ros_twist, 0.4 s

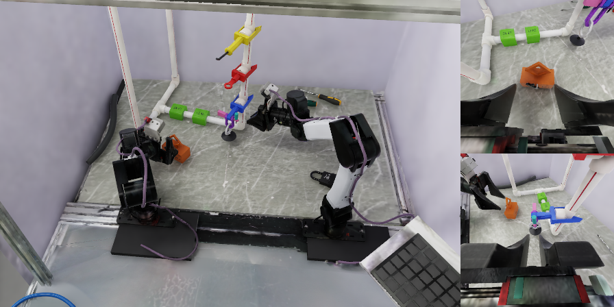R 326 -17 184, 40 90 -19, 91 -40 1, 23. L 263 289 81, 86 -41 -31, -43 -90 3, 86. Camera -740 -45 1165, 67 7 -74, 9 -100 -1

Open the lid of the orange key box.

right_twist: {linear: {x: 0.000, y: 0.000, z: 0.000}, angular: {x: 0.00, y: 0.00, z: 0.00}}
right_gripper: {position: 0.022}
left_twist: {linear: {x: 0.001, y: 0.001, z: 0.001}, angular: {x: 0.00, y: -0.01, z: 0.00}}
left_gripper: {position: 0.087}
